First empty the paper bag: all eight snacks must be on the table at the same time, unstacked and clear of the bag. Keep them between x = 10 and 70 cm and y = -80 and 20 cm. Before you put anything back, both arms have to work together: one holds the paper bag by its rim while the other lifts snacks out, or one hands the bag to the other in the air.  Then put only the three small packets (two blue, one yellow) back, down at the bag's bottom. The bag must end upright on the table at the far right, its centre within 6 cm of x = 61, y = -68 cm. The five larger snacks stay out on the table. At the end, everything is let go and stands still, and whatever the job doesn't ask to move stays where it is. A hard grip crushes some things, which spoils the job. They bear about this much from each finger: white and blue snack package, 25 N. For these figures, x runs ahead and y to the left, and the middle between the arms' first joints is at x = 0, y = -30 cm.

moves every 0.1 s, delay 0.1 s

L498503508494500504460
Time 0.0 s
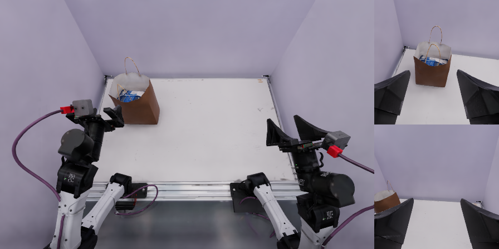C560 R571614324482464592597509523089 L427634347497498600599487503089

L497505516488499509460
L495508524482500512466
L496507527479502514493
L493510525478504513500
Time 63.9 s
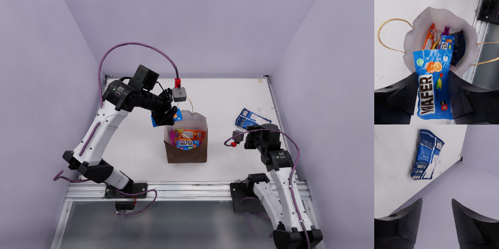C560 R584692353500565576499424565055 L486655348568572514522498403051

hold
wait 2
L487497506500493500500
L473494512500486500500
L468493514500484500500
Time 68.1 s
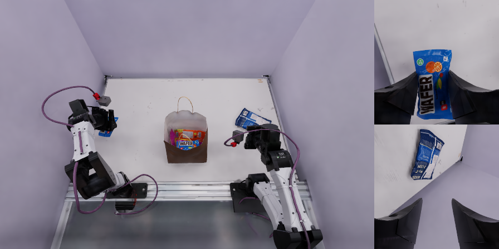C560 R584692353500565576499424565055 L402704370518575564598495478051

L474547505500483502500
L478539503499485502500
L478538505500485502500
L477538506501485503500
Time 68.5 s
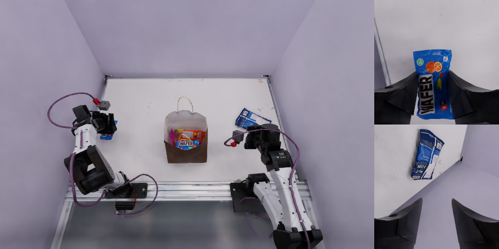C560 R584692353500565576499424565055 L398716371512576564599495488051

L479535504501487503500
L483539501500488502500
L485537501501490503500
L488539501502492503500
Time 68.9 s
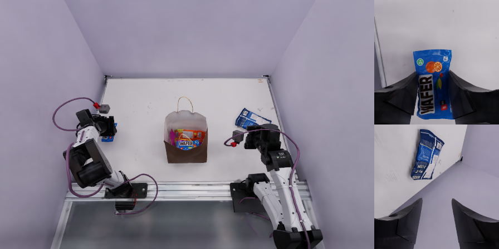C560 R584692353500565576499424565055 L395726372506576565600496495051

L490543499501493502500
L491531499501494502526
L491517500502494503526
L490505501502495504521
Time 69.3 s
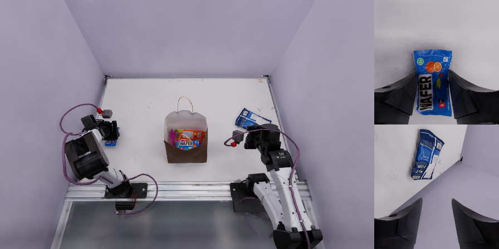C560 R584692353500565576499424565055 L394736372506577564600495497065

L492503499502495503500
L494505496500495502500
L495506494499495501500
L496506494498495501500
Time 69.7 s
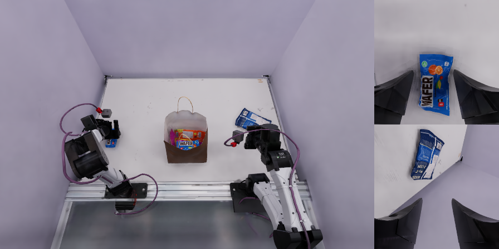C560 R584692353500565576499424565055 L393736373503575567600497498076

L497485493499496500500
L498463492
L500443491
L500428493
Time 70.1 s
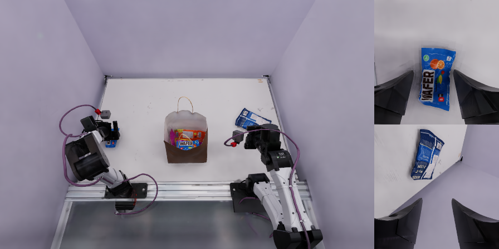C560 R584692353500565576499424565055 L392734370500576565600498502076

L507426494500505500500
L515434489497508498500
L530440484494516496500
L541439483494524496500
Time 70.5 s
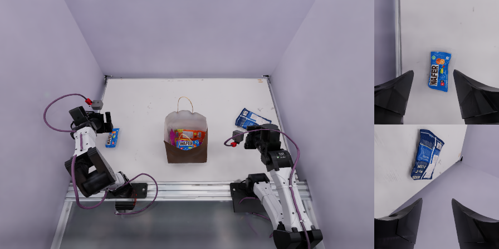C560 R584692353500565576499424565055 L391711371498572569600501502076

L550437484496530496500
L556435484497534496500
L562438483498536496500
L565440481498536496500
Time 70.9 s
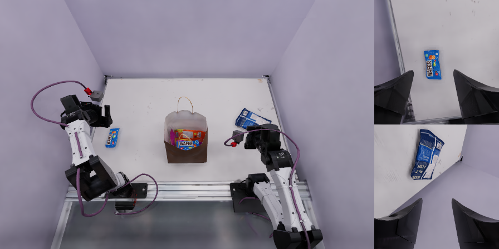C560 R584692353500565576499424565055 L399692370511573567598501482076

L569445479498536496500
L571448478498536495500
L573453478498535495500
L573457478498535495500
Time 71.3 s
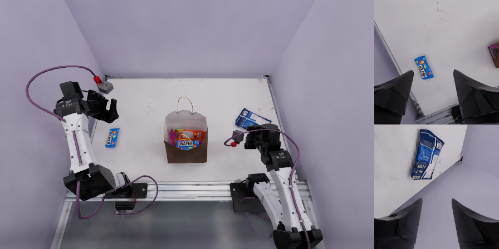C560 R584692353500565576499424565055 L415673368530572563589503454076

L576461477499534495500
L577461476499533495500
L570467477500530495500
L561472479499527496500
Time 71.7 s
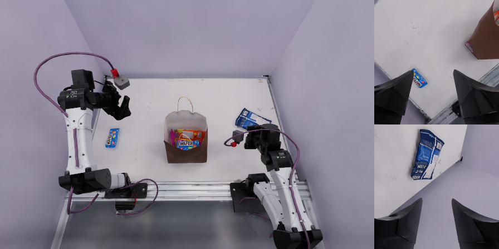C560 R584692353500565576499424565055 L436660365548570552571504430076

L553478480499523496500
L538485483498517497500
L538488482498518497500
L541488480498520497500
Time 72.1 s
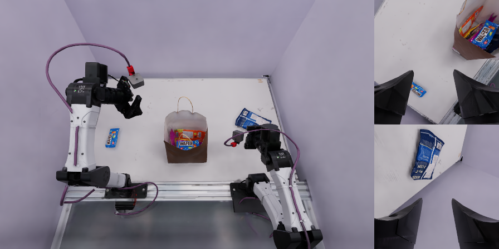C560 R584692353500565576499424565055 L450654363558569543556504417076

L545487480498521497500
L548491478498524498500
L548496475497525499500
L541498476497522499500
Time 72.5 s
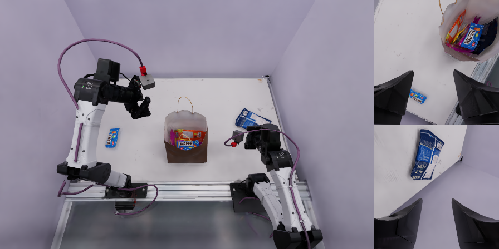C560 R584692353500565576499424565055 L461652360565569533542504409076

L539503475497523499500
L535505476497522499500
L534506475497522499500
L526505479496518499500
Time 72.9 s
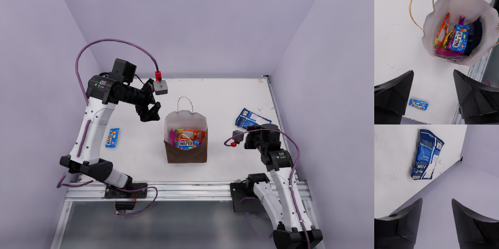C560 R584692353500565576499424565055 L472653355568570519525503403076

L522505481496516499500
L519504482496514499500
L520503481497515499500
L519502481497514499500
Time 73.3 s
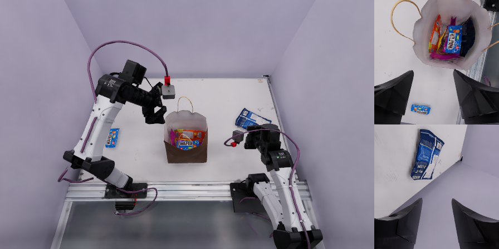C560 R584692353500565576499424565055 L478656353569572511515501401076

L517501482497513499500
L515500483497512498500
L514499483497511498500
L514499483497511498500
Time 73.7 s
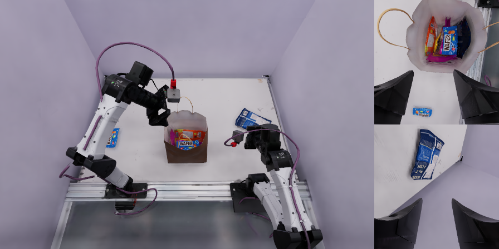C560 R584692353500565576499424565055 L481657351568573506508500400076

L514499483497511498500
L512498485497510498500
L509497486497508498500
L507495487497507497500
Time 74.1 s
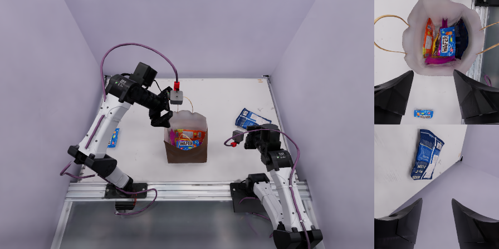C560 R584692353500565576499424565055 L483659350568573502504500400076

L506494486498507497500
L506494486498507497500
L506494487498507497500
L505495488498506497500
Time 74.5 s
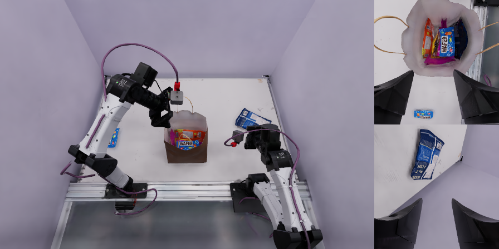C560 R584692353500565576499424565055 L484658350569573501502499400076

L503497492498504498500
L502500495
hold
hold
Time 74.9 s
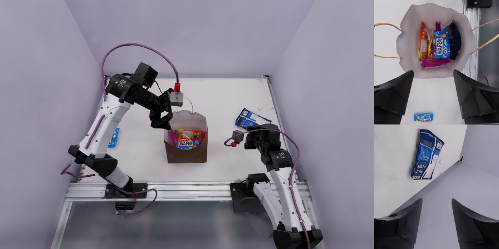C560 R584692353500565576499424565055 L485657347570571497498497400076

hold
L499500502
L499500502
L499500502
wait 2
L508512501499501504500
L517524500497503507500
L523532500496504509500
L524542502495502510500
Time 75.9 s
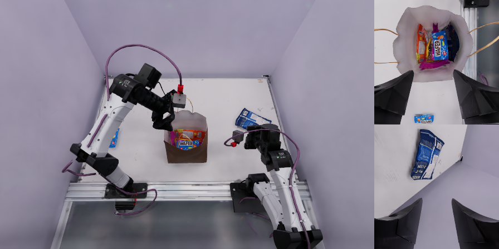C560 R584692353500565576499424565055 L488659345569572492493496400076

L521547505495500511500
L518545505496499510500
L518545505497498508500
L517547503497498507500
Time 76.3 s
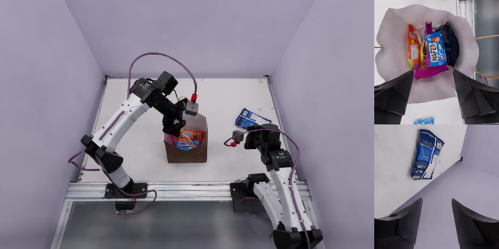C560 R584692353500565576499424565055 L495671344562577484489488401076

L514545502498497506500
L513546500499496504500
L512547499500495503500
L510542498501494502500
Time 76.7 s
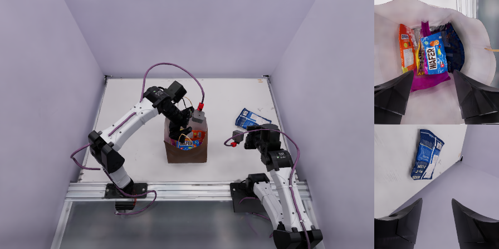C560 R584692353500565576499424565055 L499685343558579479488482402076

L507535497504493500500
L506528497506493497500
L503522497507493496500
L502518500507493496500
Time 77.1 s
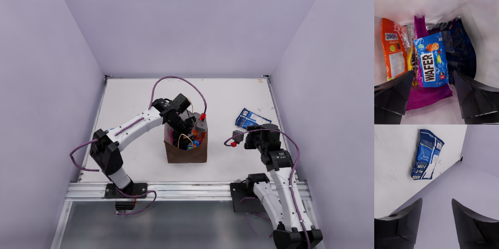C560 R584692353500565576499424565055 L501699339556580478491479403076

L503515504507494497500
L502515503505495498500
L500512501503496500500
L498512499502497501500
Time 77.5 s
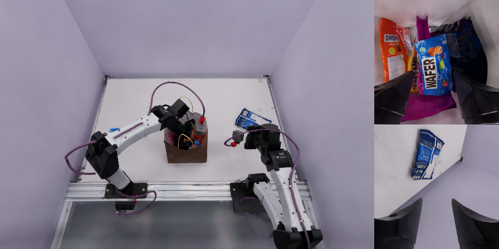C560 R584692353500565576499424565055 L502703340560579483493484401076

L496512498501497502500
L495513497501497502500
L495514497501497502500
L494516496501497503500
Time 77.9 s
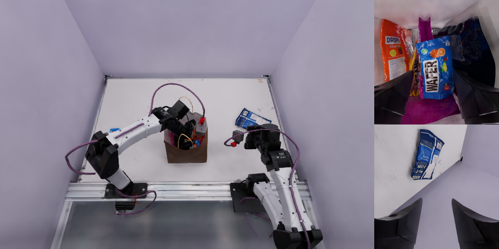C560 R584692353500565576499424565055 L503705341561578485494486401076

L493515495500497503500
L493513495500498503500
L493512495500498504500
L493511495500498504495
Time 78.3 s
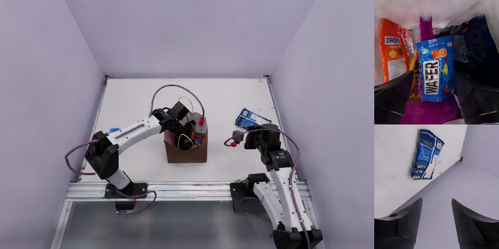C560 R584692353500565576499424565055 L503706341562577486494486401076

L492510494499498504495
L492510494499498504492
L492510495499498504492
L492509495499498504492
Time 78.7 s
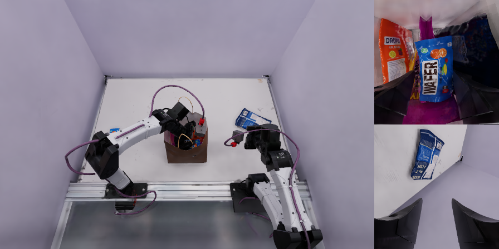C560 R584692353500565576499424565055 L503707341562578486494487401069

L493506495499498504492
L494504495499499503492
L496502495499499502492
L497501496498500501492
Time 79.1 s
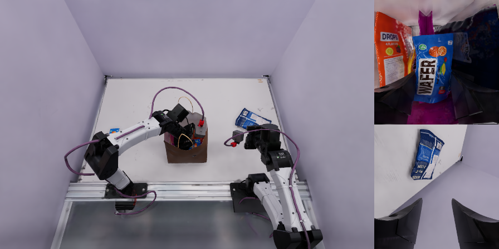C560 R584692353500565576499424565055 L502709340560579488496487401059

L497501497498500501492
L498500498498500501495
L499500498499500500495
L499500499499500500506
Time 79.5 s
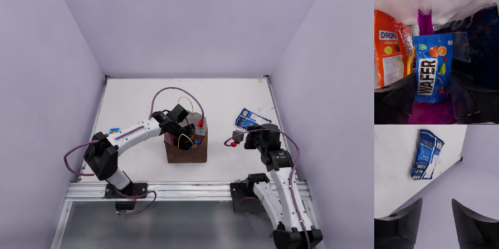C560 R584692353500565576499424565055 L502709340560579488496487401057

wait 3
L499491500499501500500
L499482502
L497470505499502500500
L497459510
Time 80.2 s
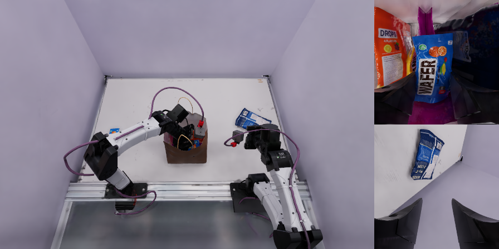C560 R584692353500565576499424565055 L500708339558581486497485401057

L498446515503501496500
L497440517505501494500
L494437519506499493500
L492435519507497492500
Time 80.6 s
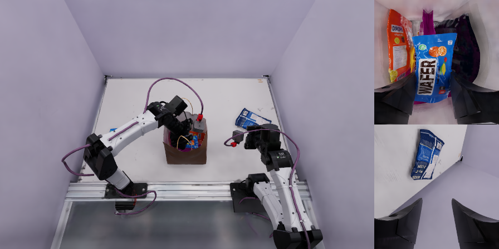C560 R584692353500565576499424565055 L498695339556581485498483401057

L488434518509494491500
L486433517510492490500
L483431515511489489500
L482428515513487488500
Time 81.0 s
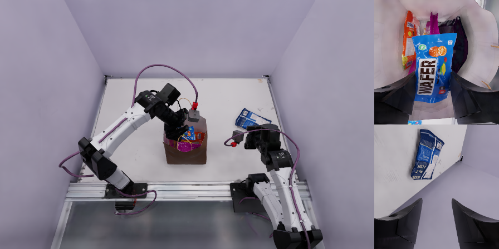C560 R584692353500565576499424565055 L493680342559580491504486401057

L482427515513484488500
L481428516513483488500
L487446516511487491500
L493465515509491494500
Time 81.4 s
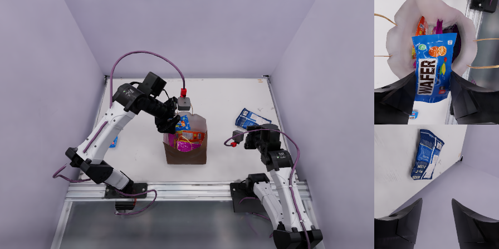C560 R584692353500565576499424565055 L487661344566575504516491402057

L498481513508495496500
L501487515508496497500
L503485517509497496500
L504485517510497495500
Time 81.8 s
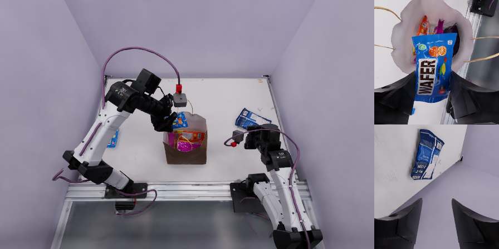C560 R584692353500565576499424565055 L485658343565575506520491402057

L505485517509498495500
L505487515508498495500
L504489511507499496500
L504494507504500497500
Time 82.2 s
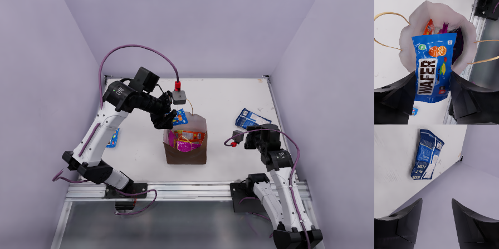C560 R584692353500565576499424565055 L485656346567573511522495402057

L502498503
hold
hold
hold
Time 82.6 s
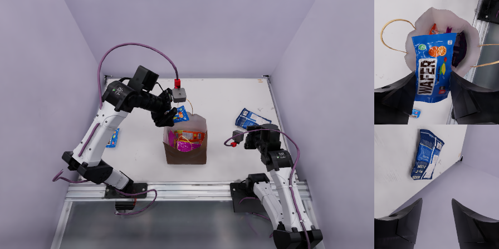C560 R584692353500565576499424565055 L486655348568572514522498403057

L500501498
L500500498
L500501498
L500500498
hold
L500500498
L500500498
L486498504500496500500
L473495510500491500500
L461492515501488501500
L456493514501487501500
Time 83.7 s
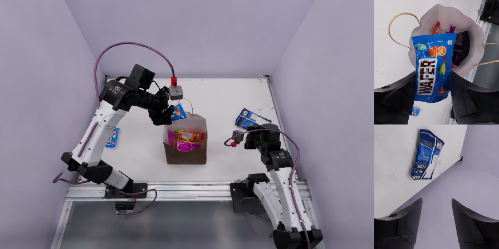C560 R584692353500565576499424565055 L481654351567572518529497404057

L456495511501488501500
L457499510500488501500
L459509508499489502500
L461518507497489503500
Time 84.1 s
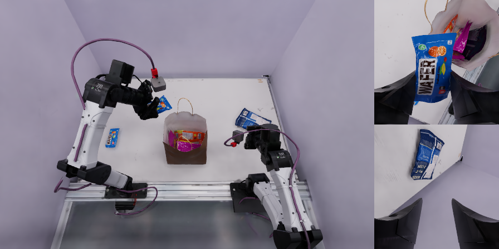C560 R584692353500565576499424565055 L467652357563571531545500411057

L463527505496489503500
L466534506495489503500
L469537507496490503500
L471537509497490503500
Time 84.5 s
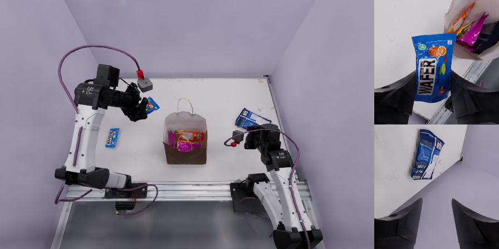C560 R584692353500565576499424565055 L454658358556574536558497418057

L472539510498490503500
L473540510499490504500
L473542510499490504500
L474544510499490505500
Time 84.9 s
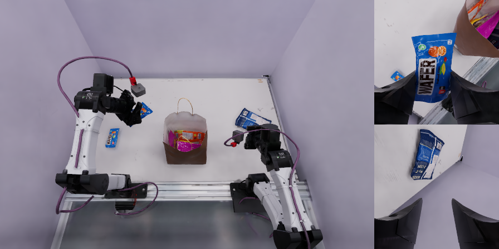C560 R584692353500565576499424565055 L446670358551577539567493426057

L474545511500489505500
L475547511499489506500
L476547510500489506500
L477547510500489505500
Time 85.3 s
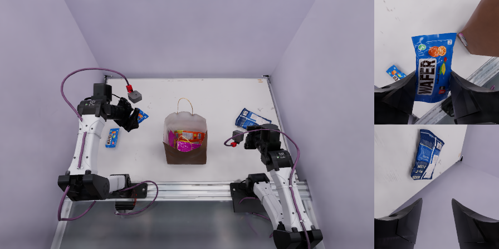C560 R584692353500565576499424565055 L439683359545579541574493433057

L479548510500488505500
L481549509500487504500
L483550509500487504500
L483550508500487504500
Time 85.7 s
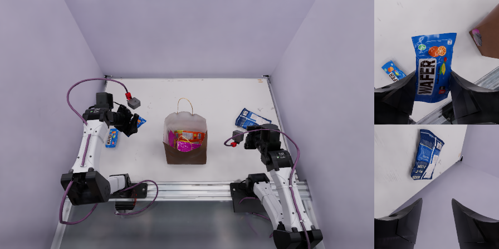C560 R584692353500565576499424565055 L434697360539581543580494440057

L483549509500487505500
L484549509501488505500
L484549509501488504500
L485552508501488504500
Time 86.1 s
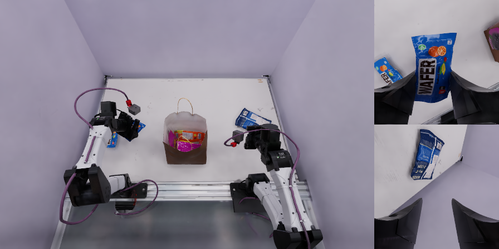C560 R584692353500565576499424565055 L431711360533583545585495447057

L485553508500488504500
L488540507500491503500
L490537506500493503500
L492534506501494503500
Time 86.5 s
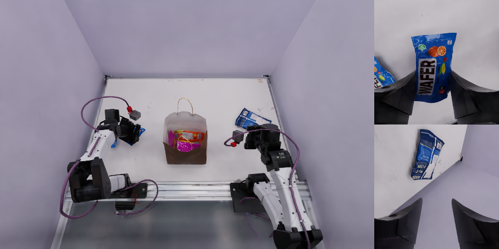C560 R584692353500565576499424565055 L428724361529584547588496454057

L494541503500495503500
L495547499498496502500
L495535500499497502526
L496522501500497502526
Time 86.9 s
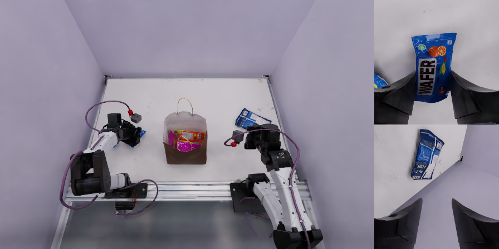C560 R584692353500565576499424565055 L428733361527584547589496455059

L495510502501497502521
L496508499500497502500
L496510495498497502500
L497511493497497502500
